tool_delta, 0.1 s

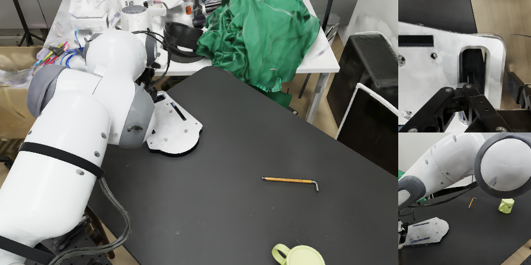R -180 862 887, -1 100 -1, -51 0 86, 44. Camera 876, 0 76 65, 100 0 0

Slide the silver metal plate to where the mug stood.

R498501498500499500499
